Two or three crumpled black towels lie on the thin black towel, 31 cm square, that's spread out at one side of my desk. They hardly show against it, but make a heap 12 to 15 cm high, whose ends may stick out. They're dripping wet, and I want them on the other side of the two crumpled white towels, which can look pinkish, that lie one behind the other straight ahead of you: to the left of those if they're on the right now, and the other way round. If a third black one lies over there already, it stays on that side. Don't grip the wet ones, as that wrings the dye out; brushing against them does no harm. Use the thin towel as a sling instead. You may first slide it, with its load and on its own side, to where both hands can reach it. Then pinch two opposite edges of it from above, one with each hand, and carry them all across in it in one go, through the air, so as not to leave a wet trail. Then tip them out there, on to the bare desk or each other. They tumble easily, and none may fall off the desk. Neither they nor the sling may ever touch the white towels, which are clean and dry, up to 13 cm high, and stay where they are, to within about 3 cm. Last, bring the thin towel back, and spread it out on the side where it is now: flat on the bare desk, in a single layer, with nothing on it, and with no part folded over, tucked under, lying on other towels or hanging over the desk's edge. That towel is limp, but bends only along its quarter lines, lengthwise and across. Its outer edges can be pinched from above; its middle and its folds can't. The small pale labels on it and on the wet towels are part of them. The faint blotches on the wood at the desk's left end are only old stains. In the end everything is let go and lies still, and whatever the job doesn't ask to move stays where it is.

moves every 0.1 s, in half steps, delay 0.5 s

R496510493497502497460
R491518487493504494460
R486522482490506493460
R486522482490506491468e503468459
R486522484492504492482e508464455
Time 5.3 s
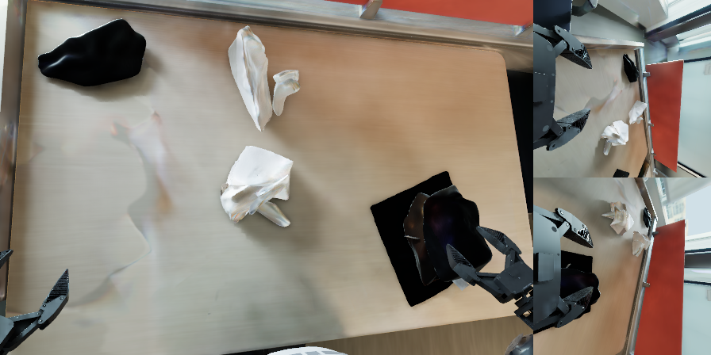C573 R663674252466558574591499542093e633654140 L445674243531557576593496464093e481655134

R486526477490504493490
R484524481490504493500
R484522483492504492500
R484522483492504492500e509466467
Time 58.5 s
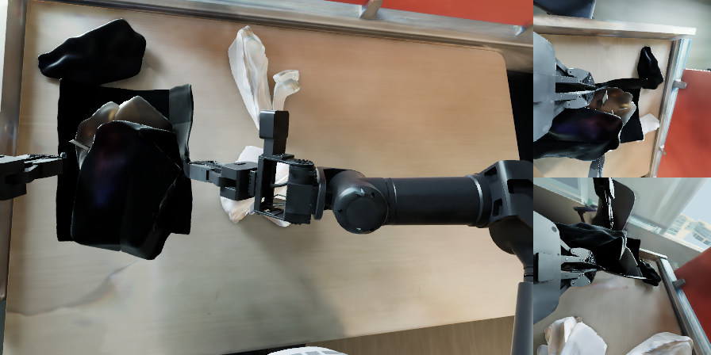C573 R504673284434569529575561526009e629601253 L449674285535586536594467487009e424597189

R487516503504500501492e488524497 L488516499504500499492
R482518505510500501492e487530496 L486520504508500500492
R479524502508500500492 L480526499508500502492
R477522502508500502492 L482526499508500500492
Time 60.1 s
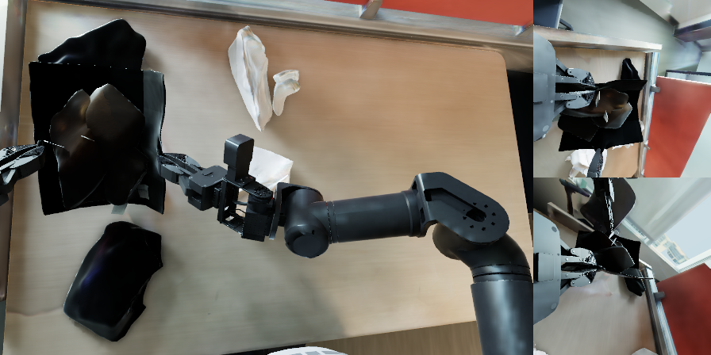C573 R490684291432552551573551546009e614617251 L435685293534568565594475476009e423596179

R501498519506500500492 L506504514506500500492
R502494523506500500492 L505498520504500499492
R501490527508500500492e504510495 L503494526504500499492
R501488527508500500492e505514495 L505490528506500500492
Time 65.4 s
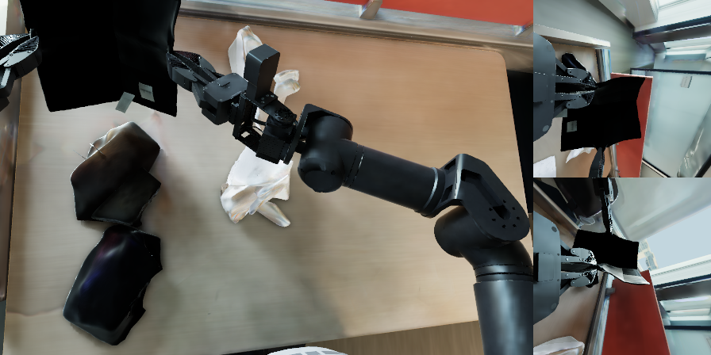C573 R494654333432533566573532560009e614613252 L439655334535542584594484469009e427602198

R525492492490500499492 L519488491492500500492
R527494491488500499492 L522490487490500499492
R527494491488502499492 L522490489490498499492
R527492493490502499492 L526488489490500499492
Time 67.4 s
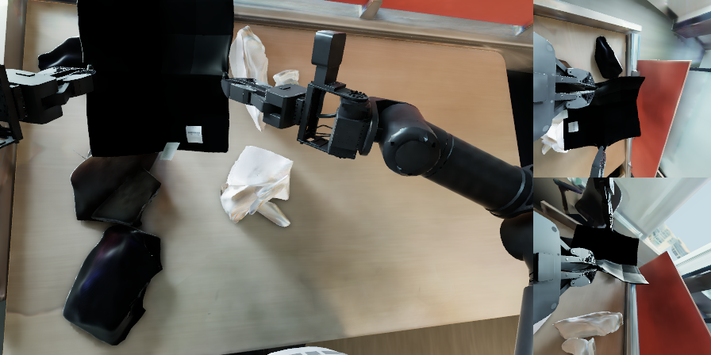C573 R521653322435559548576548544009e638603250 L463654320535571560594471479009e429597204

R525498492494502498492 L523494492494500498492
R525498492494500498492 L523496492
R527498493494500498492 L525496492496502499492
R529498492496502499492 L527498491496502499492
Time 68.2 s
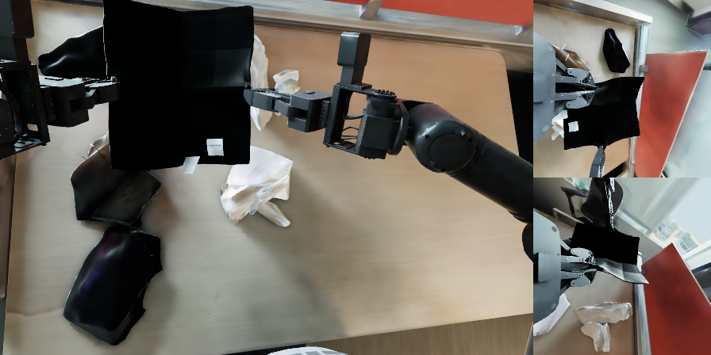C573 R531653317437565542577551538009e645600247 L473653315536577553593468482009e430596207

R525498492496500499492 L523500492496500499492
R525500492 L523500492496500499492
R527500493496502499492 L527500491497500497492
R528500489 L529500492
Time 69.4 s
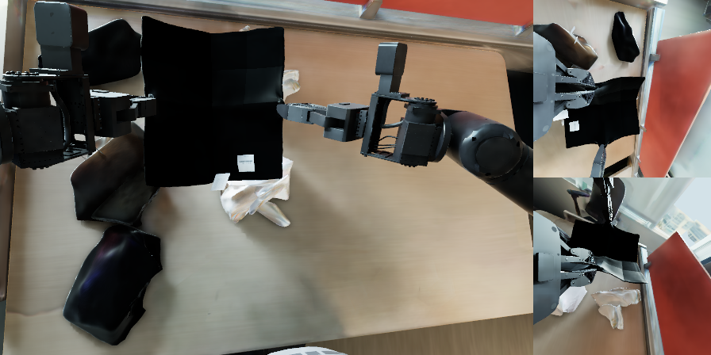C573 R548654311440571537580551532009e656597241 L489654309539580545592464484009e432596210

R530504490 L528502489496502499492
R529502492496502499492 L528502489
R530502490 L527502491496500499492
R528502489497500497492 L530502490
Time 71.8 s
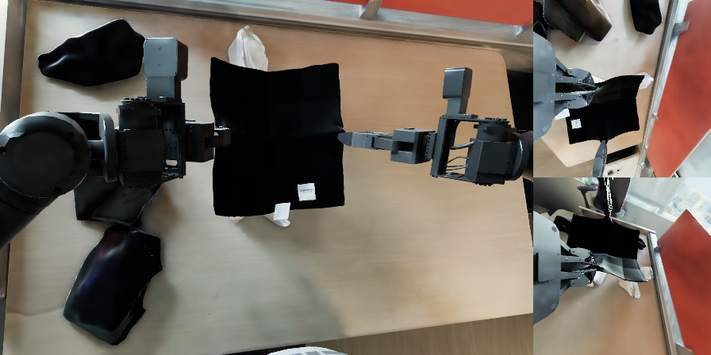C573 R581655299447580529585548523009e673593224 L521655297546582534589456487009e436599217

R529502492497500497492 L528502487497500497492
R534504491497500497492 L528502489497500497492
R531502492497502497492 L528504489496500499492
R531504492 L530504490496502499492
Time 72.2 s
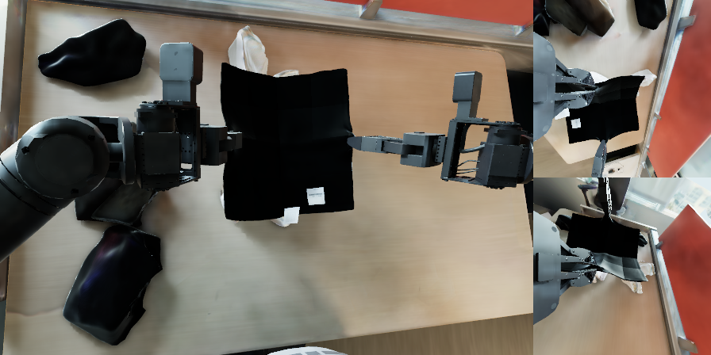C573 R585656297449581528586547521009e675593222 L525655295546583532589455488009e437599219

R527502493497502497492 L528502489
R527504493 L526502489496500499492
R529504493496502499492 L526504489
R533504493497502497492 L528504489497500497492
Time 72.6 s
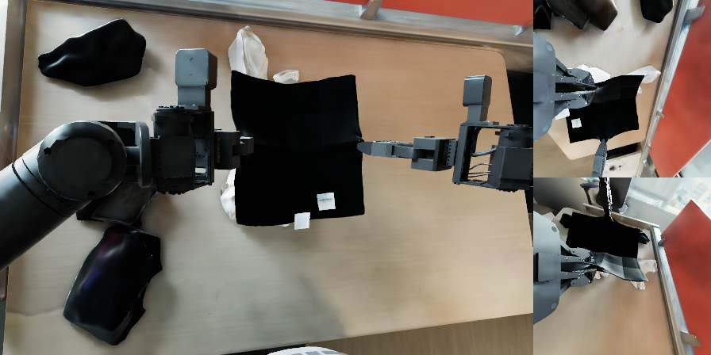C573 R592656295450583526587546520009e677591219 L531655293547583530588454488009e439600221

R531502492 L528504487
R531502492497502497492 L528504487496502499492
R531504492 L530504488
R531504494497502497492 L529504492496500499492
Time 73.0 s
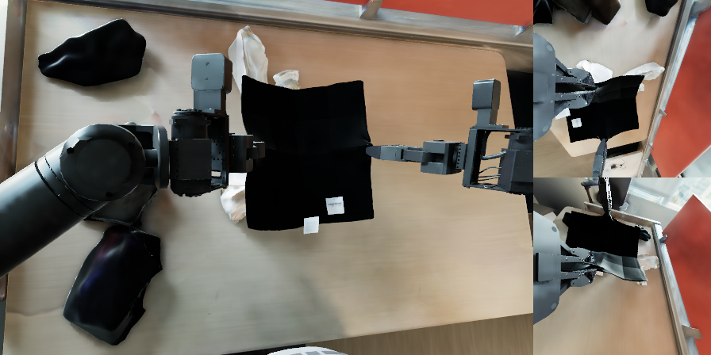C573 R596656293451584525587545519009e678591217 L536656291548583528588453489009e441601223

R529504493 L525502490
R527504493497502497492 L526504489497500497492
R529506492 L528506489
R531506494 L528508489496500499492
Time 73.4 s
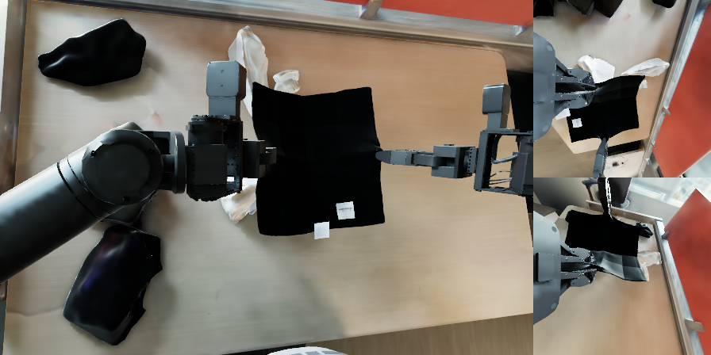C573 R603657291453585523588544517009e680591214 L542656288549583526587452489009e442601225

R531508492499502498492 L528506487
R531506492 L528506487496502499492
R531506492497500497492 L530506488
R531506494 L528506489
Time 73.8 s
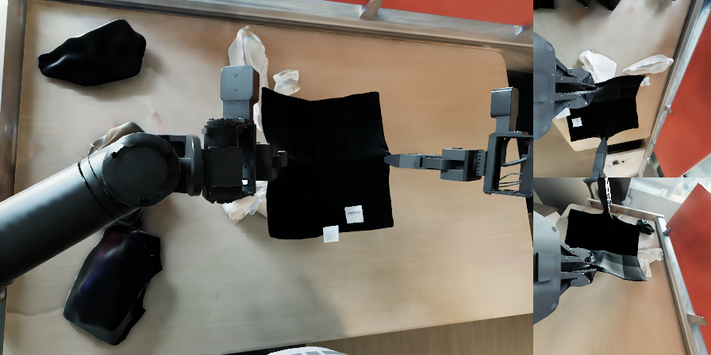C573 R607657289454586522589543516009e680591212 L547656287550583525587451490009e444602227

R528506495499502498492 L525506490499500498492
R529506493 L526508489
R529508493499502498492 L525510490
R529508493 L528508489498500499492
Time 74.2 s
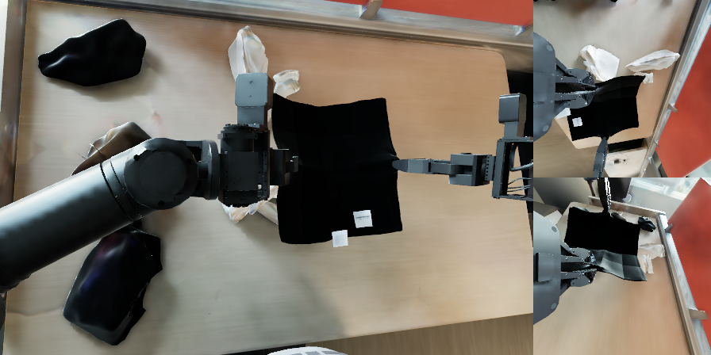C573 R613658287456587521589542515009e682591209 L553658285551583523586450491009e447603229

R529508493499502498492 L528510489
R531510492 L528510489498500499492
R531510492499502498492 L528510487
R531510492 L528508489498502499492
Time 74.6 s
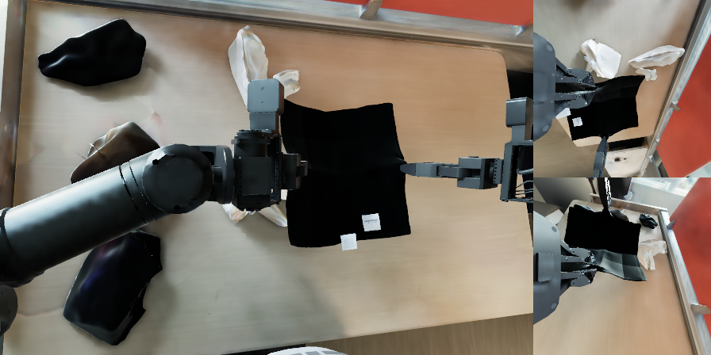C573 R619660285457588520590541514009e683591207 L558659283552583522585449491009e449605231

R527508493499500498492 L526508489
R527508493 L525510492499500498492
R526508495499502498492 L525512492
R531512494 L526512489
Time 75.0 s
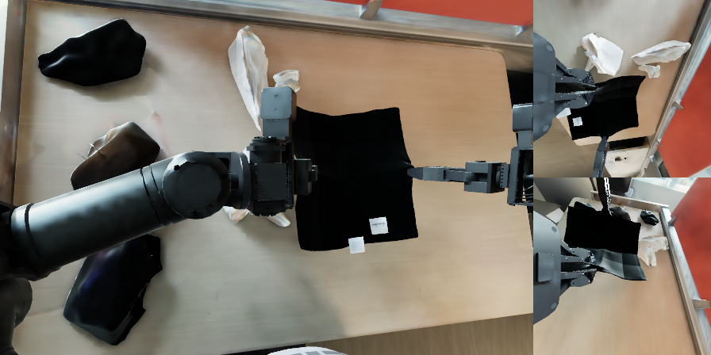C573 R623661283458589520591540514009e683591205 L563660281552583521585449492009e452606233

R531512494 L528512489
R529512492499502498492 L528512489
R529512493 L528512489
R529512492501500498492 L528512489
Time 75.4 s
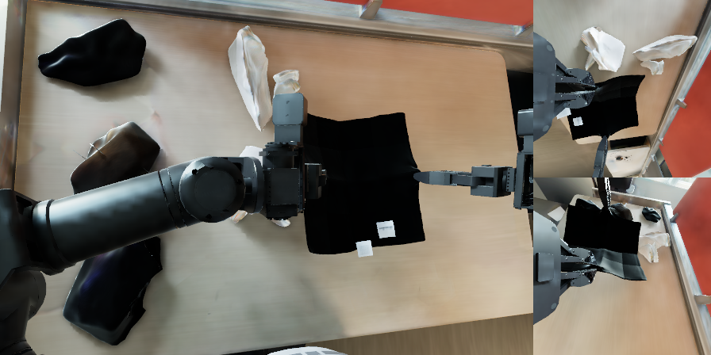C573 R629663281459589519591539513009e684591203 L568662279553582521585448492009e455608235

R527510493501502498492 L524512488498500499492
R525510492499502498492 L524512488
R525512492 L525512490
R529514493501500496492 L527514491
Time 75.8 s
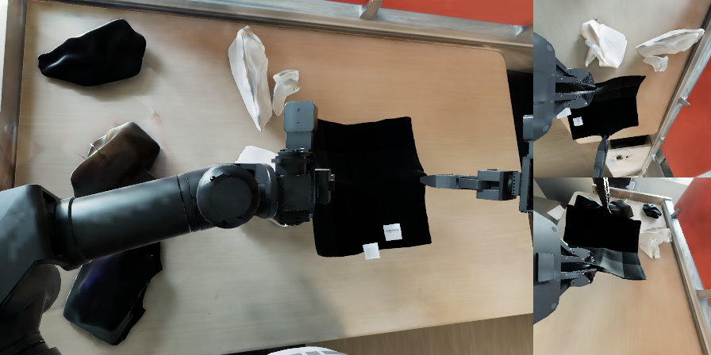C573 R635665280460590518592538512009e685591201 L574664278553582521585447492009e459609237

R529512492 L525514490
R525512490 L525514490
R527512491 L525514490499500498492
R527514491499502498492 L525514490
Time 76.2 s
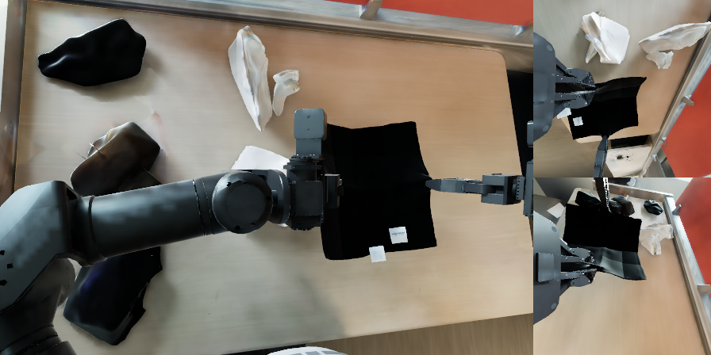C573 R640667278462590518592537512009e686592199 L579666276553582520585447492009e462611239

R527512493 L522514494
R525514492 L523514492
R527516493501502498492 L522516494
R527516491 L523518492
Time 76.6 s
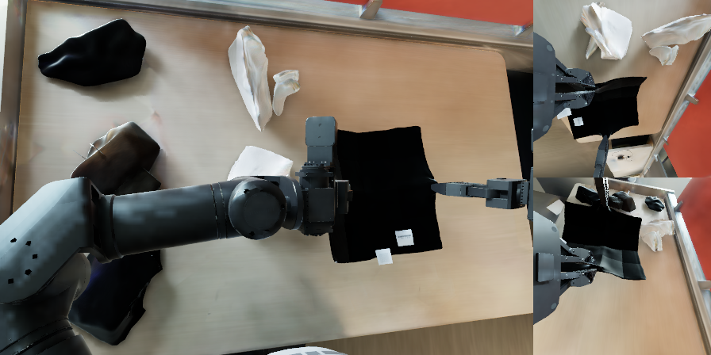C573 R645669277463591519593535512009e686592197 L583668274553582520584447492009e466613240

R525518490499500496492 L525518492
R525518490 L525518490
R524518490 L525518490
R526518489499502498492 L524516490
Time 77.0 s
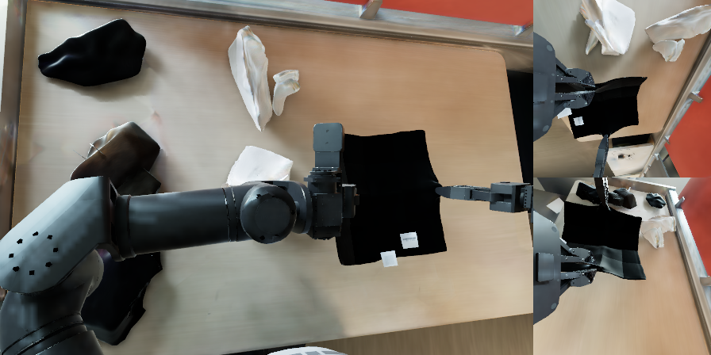C573 R650671275464591519593534512009e687592194 L588670272554582520584446492009e469615241

R523516492 L521516491
R521518491 L519518493
R521522491501500498492 L519522493
R522526489 L517524492
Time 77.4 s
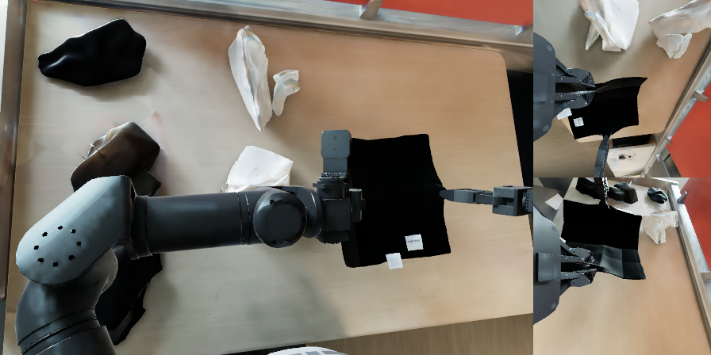C573 R655674274466592519594533512009e687592192 L593674270554582520584446492009e474617242

R519526491499502498492 L517526492
R519526491 L517526492
R521526491499500496492 L517524492
R522526489 L517524490499500502492
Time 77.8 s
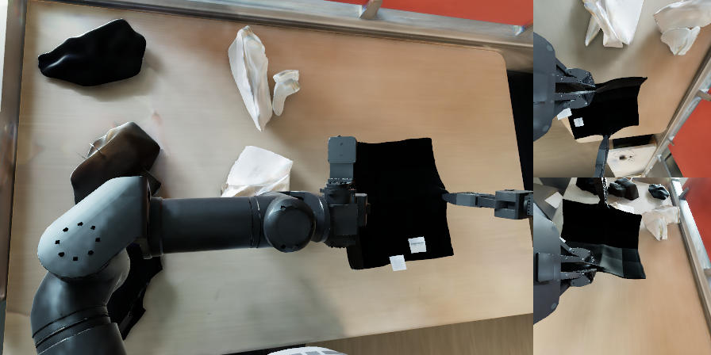C573 R659677272466592519594532511009e687593191 L597676269554582520584446492009e477619242

R517522490 L517522492
R515524492501502498492 L512524493
R514528494 L507528496
R513532489 L508530494499500502492
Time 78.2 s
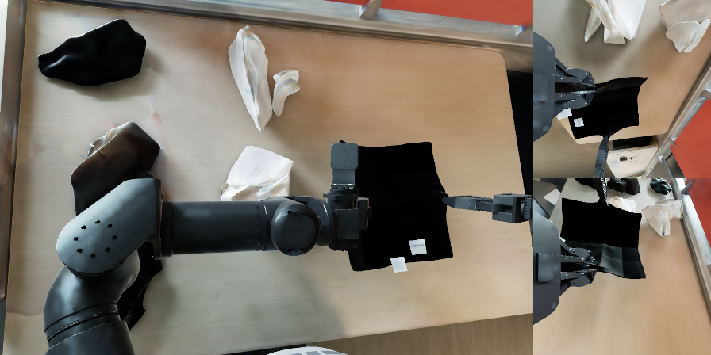C573 R663682271468593519595530511009e687593189 L601681267554582520584446492009e480622242

R511530489499500498492 L508530492
R513530491 L508530492499498502492
R513530491499500496492 L508532494
R513532489 L508530492
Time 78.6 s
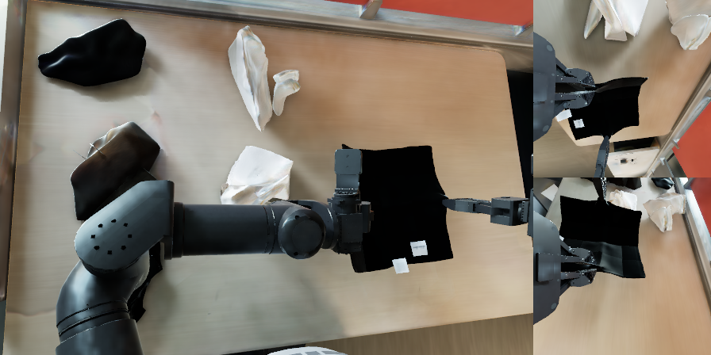C573 R666686270470593520595529510009e688594188 L603685266554582520584447492009e484624242

R513528491 L508526494499500502492
R508528492499502498492 L505528495
R510530494 L504530495499500502492
R508532492 L502532494
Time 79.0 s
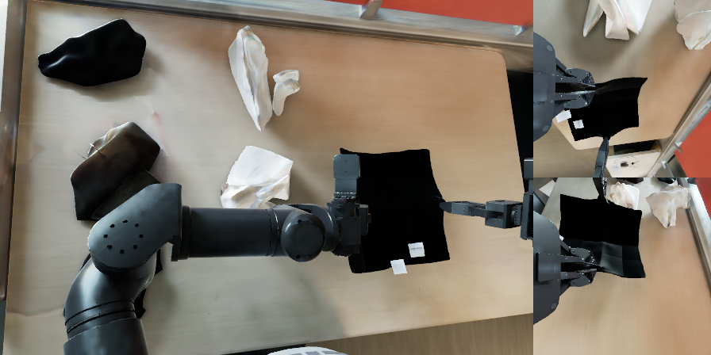C573 R668691268471593520595528510009e688594187 L605690265553583520585448492009e485626242

R508534492 L502532494499498504492
R508534492499500498492 L502532494
R508532492 L502532492e510522488
R510532493499500496492 L502532494e510522488
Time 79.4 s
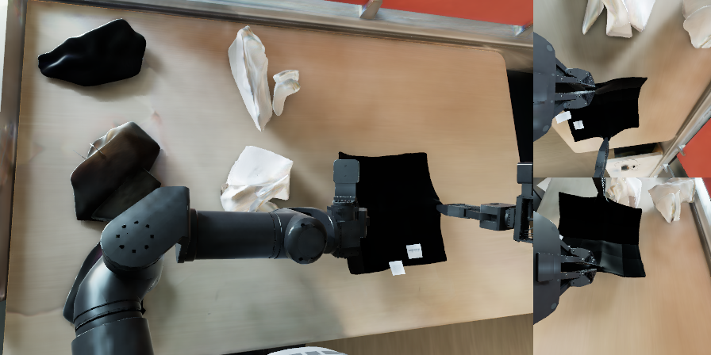C573 R670697267473594521596526510009e688595187 L606696264552583520585449492009e488628241

R510530493 L504528495499500502492
R510530494 L499526498
R511530497499502498492 L495530496499500504492
R511532497 L490534499
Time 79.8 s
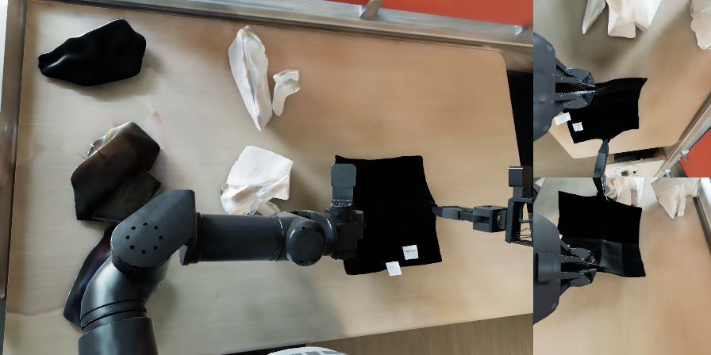C573 R671702266473594521596525510009e688595188 L607701263550584520586450493009e490630240

R511532497499500496492 L492532500
R511532497 L490532499499498502492
R511532499499500496492 L490530499
R511530497 L490528499499498504492
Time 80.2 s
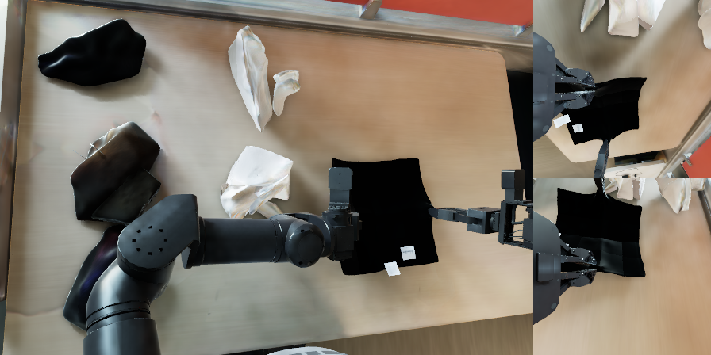C573 R673707265475595521597524510009e687596189 L607706262550584520587451493009e491633239

R509526496 L492526500e501518488
R509524496499502498492 L494524498e501518488
R507516498 L495516496
R506514500 L496514501
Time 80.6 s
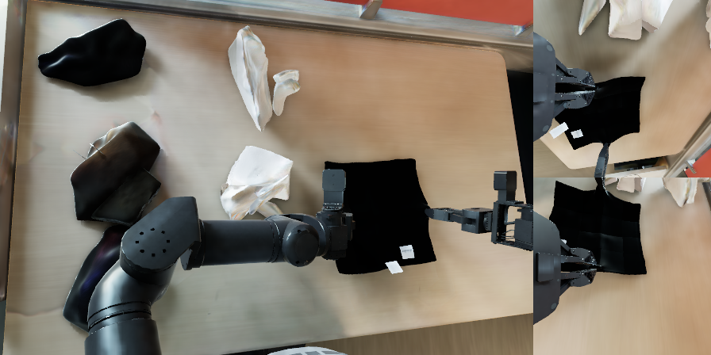C573 R675713266476595521597522509009e687597191 L605712262548585520588452493009e491634238

R508514500 L496516501
R507518498 L494520498501500504492
R505518497 L495518496
R505516497 L497516497
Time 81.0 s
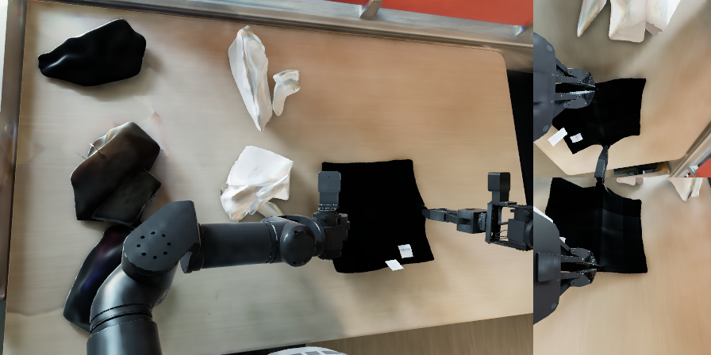C573 R676718265478595520597521509009e687598193 L604717262547586520588453494009e492637236

R505514497 L496516501
R507512498 L496514501
R507512498 L496514499e501514490
R507512498 L496514499e501516488
